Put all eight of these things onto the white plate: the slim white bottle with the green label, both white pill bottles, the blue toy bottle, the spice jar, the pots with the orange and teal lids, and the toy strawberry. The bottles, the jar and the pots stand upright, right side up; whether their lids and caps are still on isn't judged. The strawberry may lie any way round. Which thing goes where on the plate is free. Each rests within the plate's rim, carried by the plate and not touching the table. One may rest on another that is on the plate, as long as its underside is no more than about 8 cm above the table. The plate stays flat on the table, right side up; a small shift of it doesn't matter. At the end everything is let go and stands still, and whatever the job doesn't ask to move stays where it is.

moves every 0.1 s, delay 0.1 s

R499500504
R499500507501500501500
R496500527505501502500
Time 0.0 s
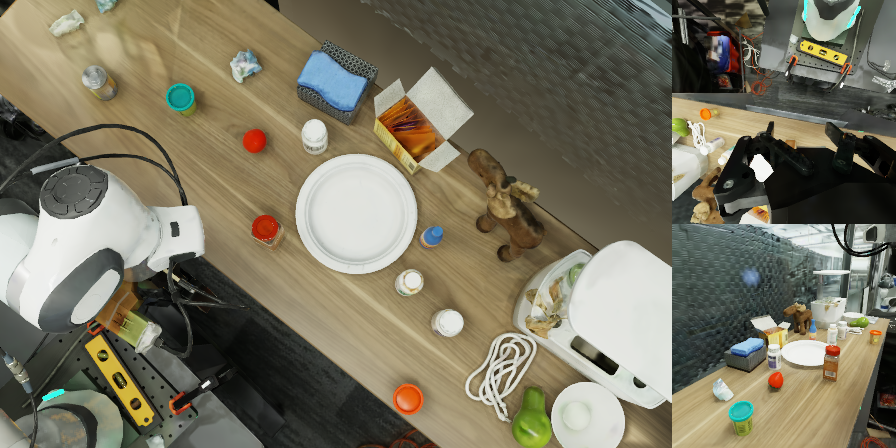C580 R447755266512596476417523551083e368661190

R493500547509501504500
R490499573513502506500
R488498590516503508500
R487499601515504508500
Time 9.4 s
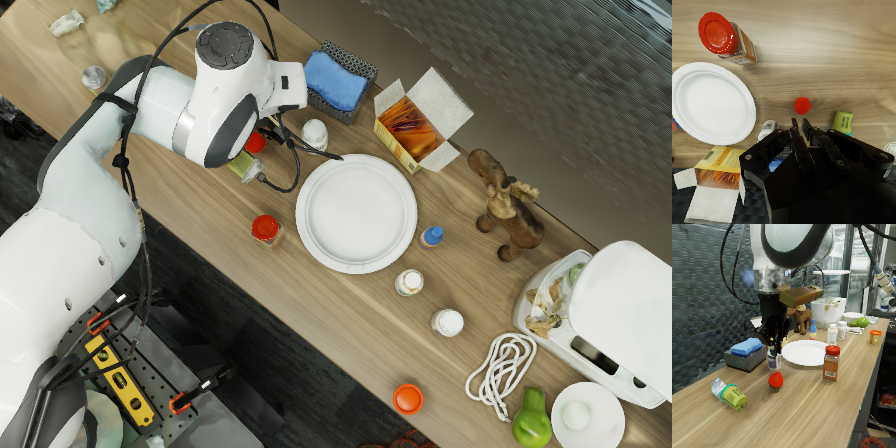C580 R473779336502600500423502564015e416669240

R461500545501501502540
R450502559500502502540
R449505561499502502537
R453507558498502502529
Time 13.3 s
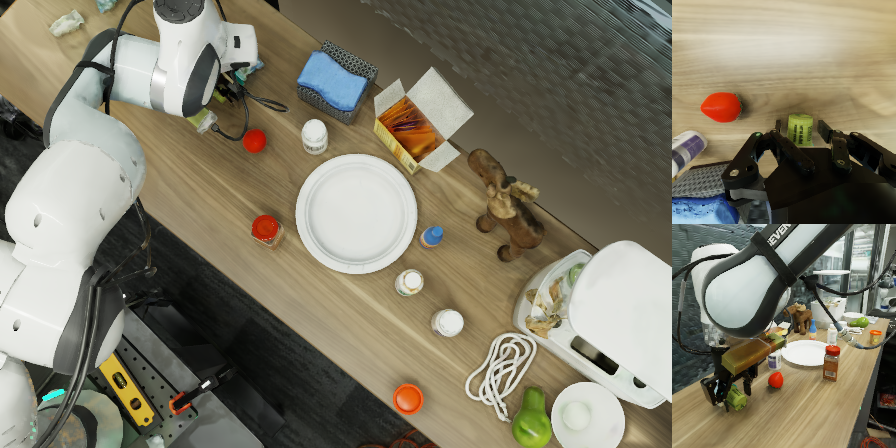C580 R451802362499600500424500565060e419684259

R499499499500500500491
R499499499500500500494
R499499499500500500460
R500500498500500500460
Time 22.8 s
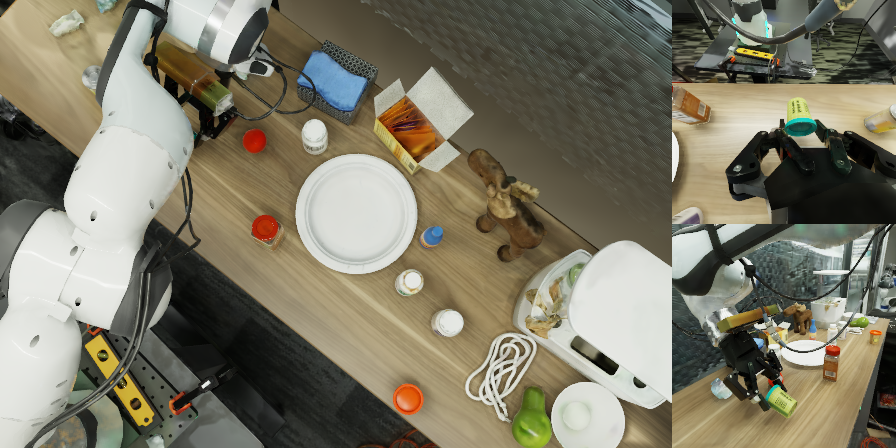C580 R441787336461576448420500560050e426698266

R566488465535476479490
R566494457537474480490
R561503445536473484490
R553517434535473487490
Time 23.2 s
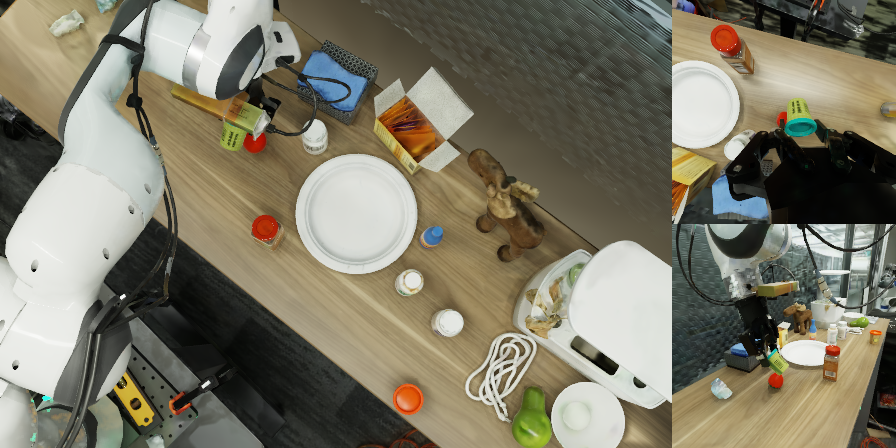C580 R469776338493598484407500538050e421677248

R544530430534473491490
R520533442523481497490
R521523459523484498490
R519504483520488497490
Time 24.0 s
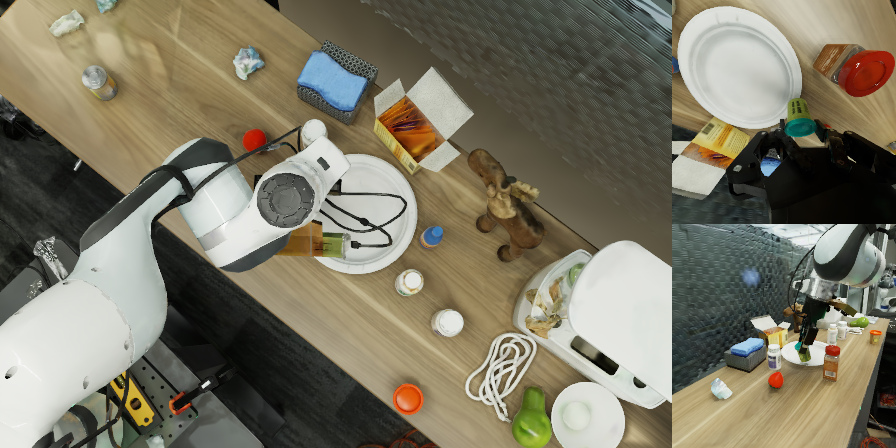C580 R491785314500594533400499502050e417664226

R533493502522489500490
R533496505522489501490
R524506511517492502490
R517514517512494503490
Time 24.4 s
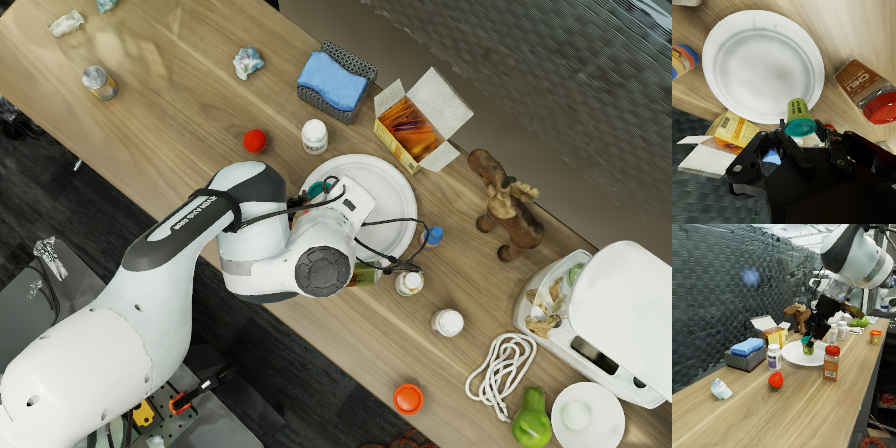C580 R499785308498587549400502492050e420665222

R510514523509496503490
R507511527507497503490
R507503527506499503490
R509497524506500502490
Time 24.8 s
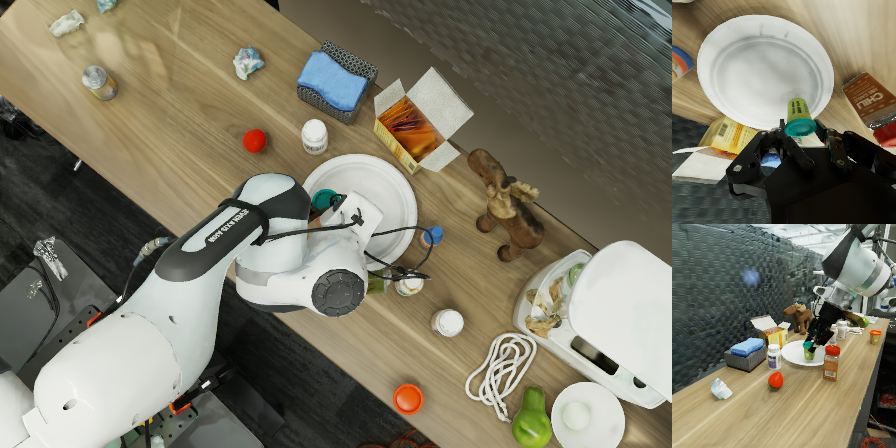C580 R499791308495586551401501488050e425667222

R510494523506501502490
R510493522506501502490
R510493521505501502490
R510494521505500502490
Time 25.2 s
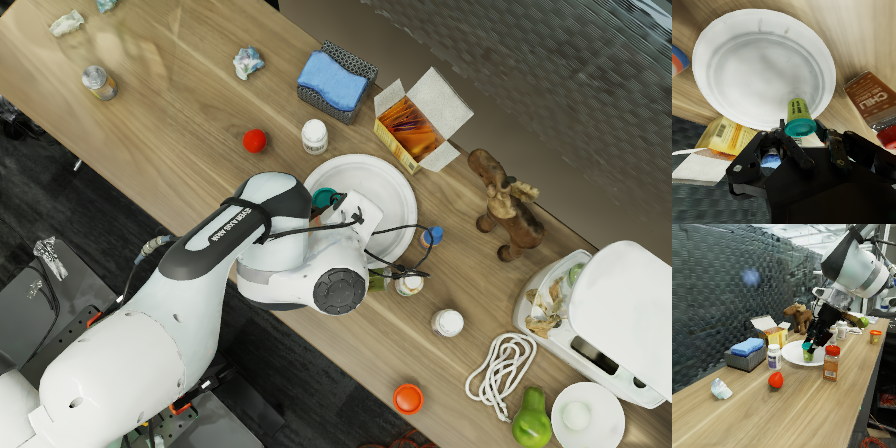C580 R500791309494586551401500488050e426668223

R510495518505500501490
R508496514504500501490
R505498507
R502499503
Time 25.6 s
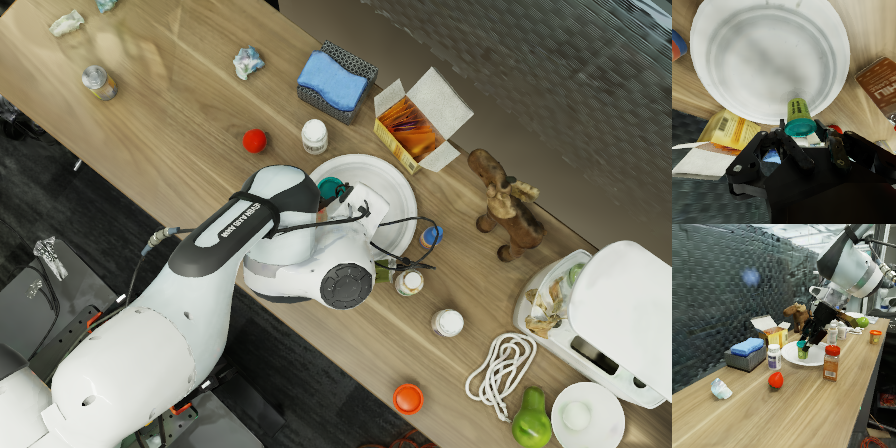C580 R502790314494583555401500489050e428669223

hold
R497498499
R496498499
R497498498
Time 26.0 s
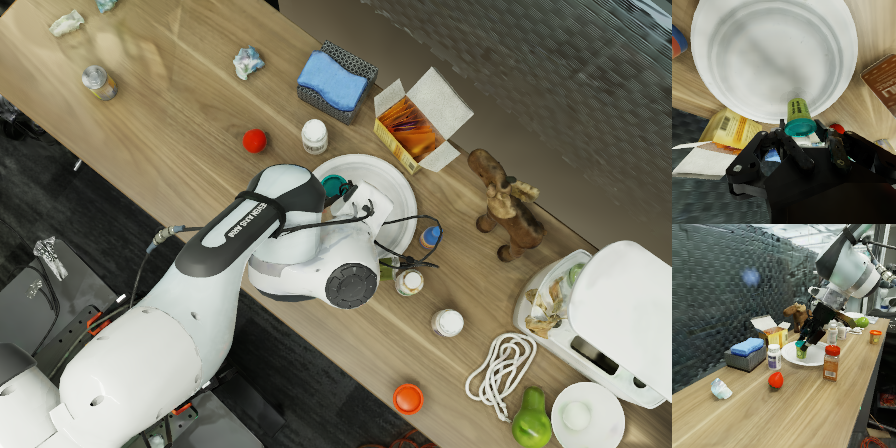C580 R503790314494583555401500489050e429669223

R497498498
R498498497
R498498497
R498498497
R498498497
R498498497
R498499497
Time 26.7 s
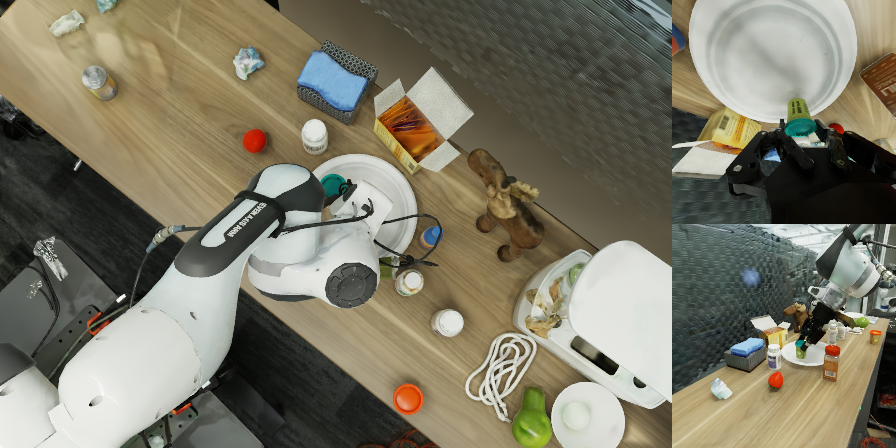C580 R503790315494583555401500488050e429669223

R498500497
R498501497
R499501498
hold
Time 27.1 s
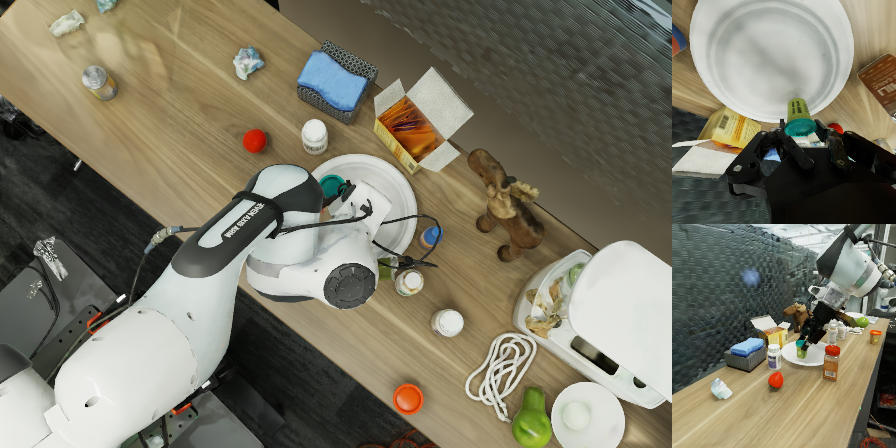C580 R502789314494583555401500488050e429669223

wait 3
R501503501
R501506502
R501509503
R501512504
R502512504
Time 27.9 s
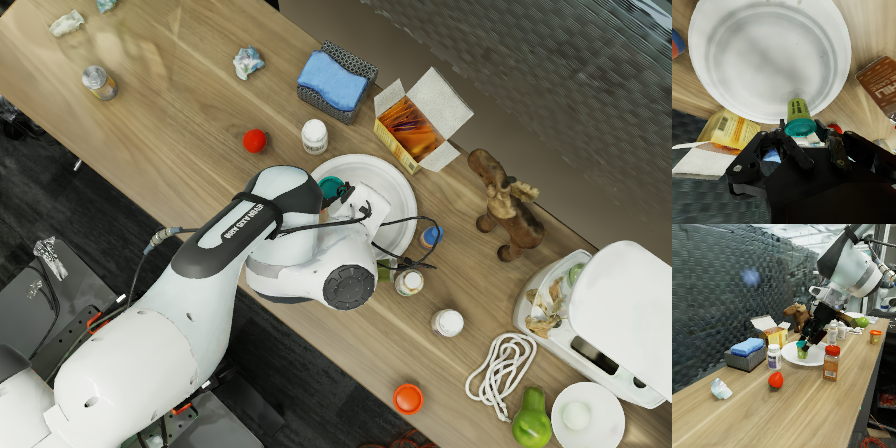C580 R501790313493583555401500488050e428669223

R503512505
R504511505
R505510505
R505511505
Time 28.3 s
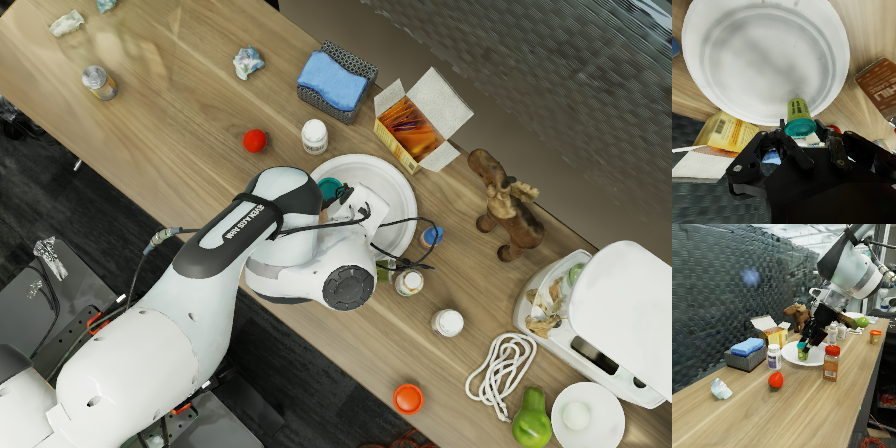C580 R501791313493583555401499488050e429669223

R506512505
R506512505
R506511505
R506510505500501499516
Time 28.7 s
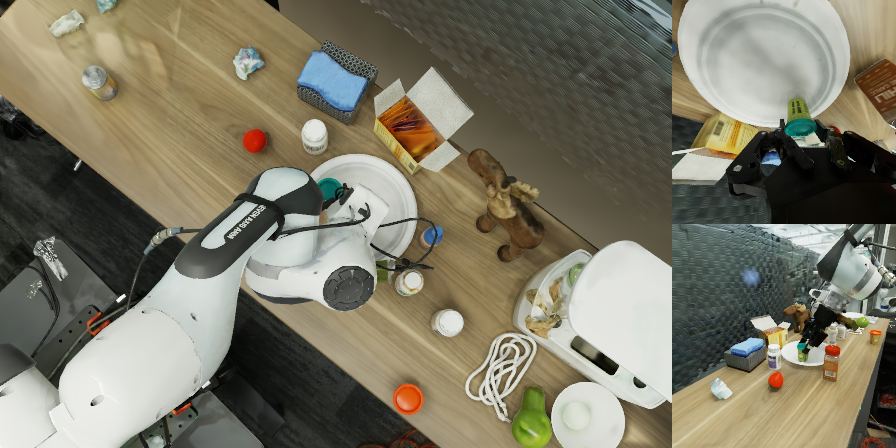C580 R501792313492583555401499488050e430670223

R507508506500501499516
R506507506500501499516
R505504507500500499510
R503498506
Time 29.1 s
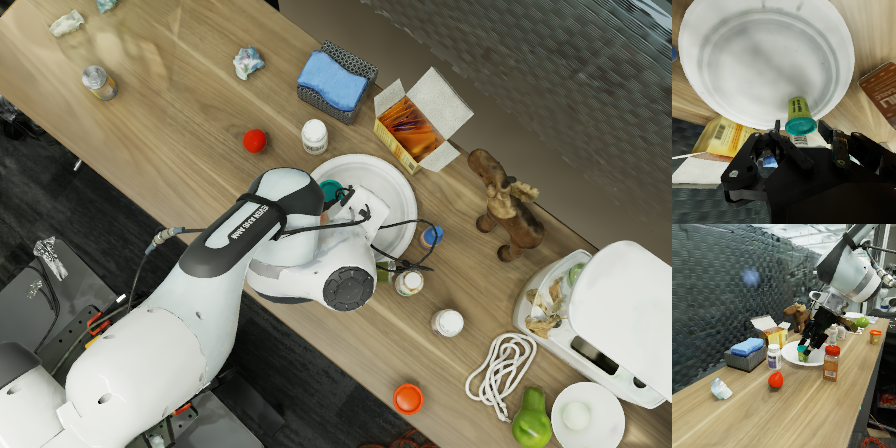C580 R502794313494584555401499489066e431670223

R502492505
R501474503499501500500
R500458502498502500500
R495449508492510500500
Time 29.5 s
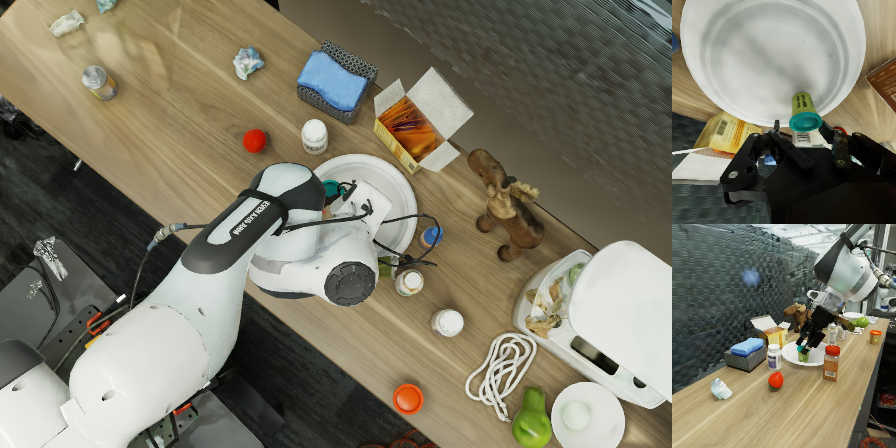C580 R504791316495583556401501490066e429670224

R489444512486517501500
R482457516481522503500
R481471516481523503500
R482485516480526504500
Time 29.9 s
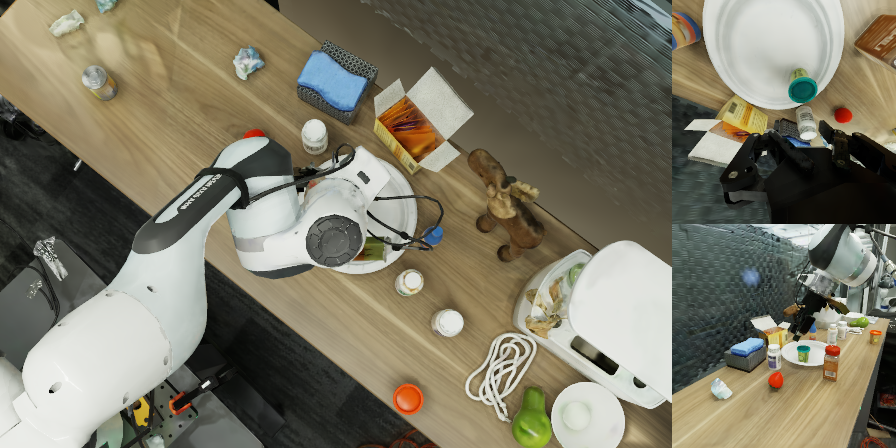C580 R501778323503590544400500506066e423667227

R489494510482525503500
R491499513479529506500
R495500509482525506500
R495500518478531509500
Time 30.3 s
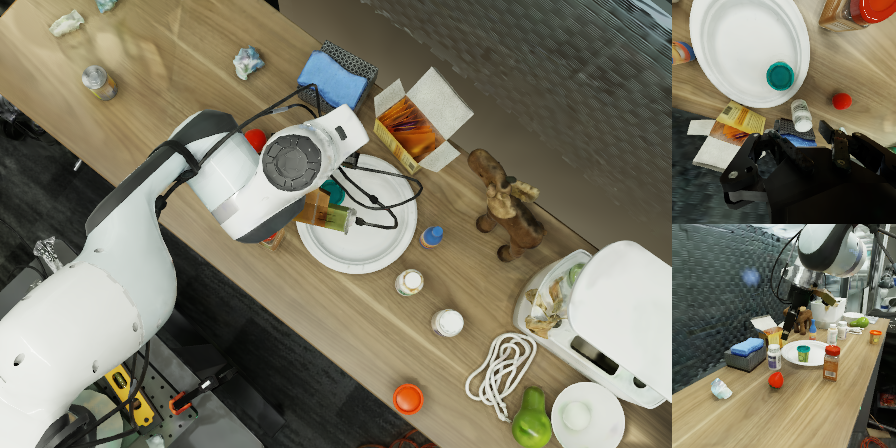C580 R496776329508596527404500529066e419667232

R497502520478532510500
R499502522477533511500
R503506517482525508500
R508511509487518505500
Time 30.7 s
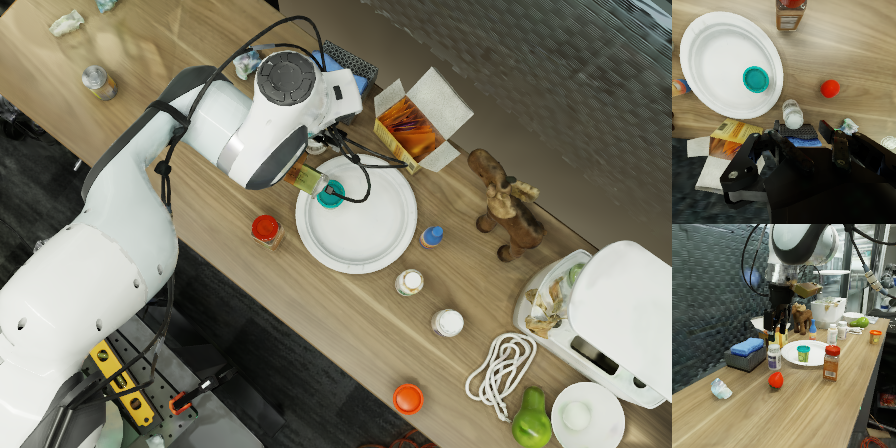C580 R492776337501600508416497554066e422672240

R511514500491511502500
R511514493493507501500
R509508490494505500500
R506502489495504500500
